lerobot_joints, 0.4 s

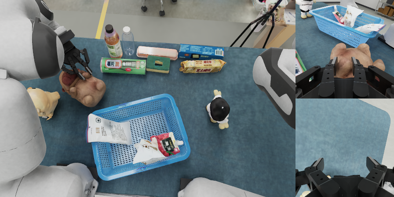R joints -11 -19 -11 -147 -23 118 21, 334 -445 239, -23 -21 -95, -93 -25 28, 85. L joints -4 36 25 -107 -36 78 116, 419 267 122, -58 -66 -48, -79 60 14, 28. Camera 69 -31 906, 33 4 -94, 11 -99 0
{"right_j1.pos": -10.8, "right_j2.pos": -18.8, "right_j3.pos": -10.5, "right_j4.pos": -146.9, "right_j5.pos": -22.5, "right_j6.pos": 118.3, "right_j7.pos": 20.8, "right_grip.pos": 100, "left_j1.pos": -3.9, "left_j2.pos": 36.3, "left_j3.pos": 24.5, "left_j4.pos": -106.8, "left_j5.pos": -35.5, "left_j6.pos": 78.3, "left_j7.pos": 115.7, "left_grip.pos": 33}

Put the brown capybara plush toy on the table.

{"right_j1.pos": -10.8, "right_j2.pos": -18.8, "right_j3.pos": -10.5, "right_j4.pos": -146.9, "right_j5.pos": -22.5, "right_j6.pos": 118.3, "right_j7.pos": 20.8, "right_grip.pos": 100, "left_j1.pos": -2.2, "left_j2.pos": 37.9, "left_j3.pos": 23.2, "left_j4.pos": -104.2, "left_j5.pos": -37.6, "left_j6.pos": 76.4, "left_j7.pos": 117.5, "left_grip.pos": 0}
